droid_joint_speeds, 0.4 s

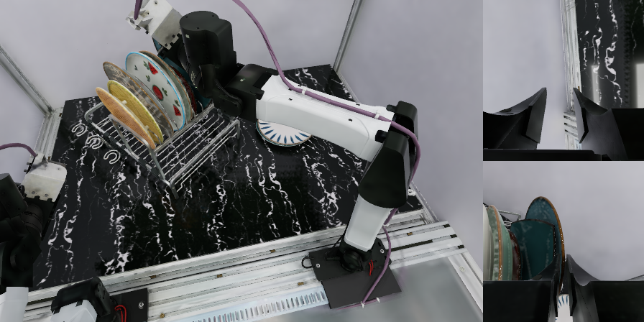R joints 48 100 98 2 32 -35, 426 7 395, 96 26 -2, 23 -78 59, 5. L joints 7 31 40 -43 -20 40, 186 412 200, 72 43 -54, -7 -74 -67, 36. Camera -120 2 716, 56 -11 -82, -20 -98 0

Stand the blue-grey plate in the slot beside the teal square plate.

[-0.03, 0.06, 0.11, -0.11, -0.05, 0.10, 1.00, 0.00, 0.00, 0.00, 0.00, 0.00, 0.00, 0.59]
